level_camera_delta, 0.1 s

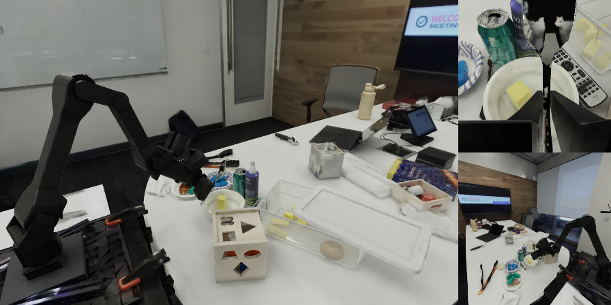R -70 468 707, 68 62 39, 49 1 -87, 5. Camera 630, -1 44 90, 100 2 0

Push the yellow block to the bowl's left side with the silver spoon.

R496501497500500501495
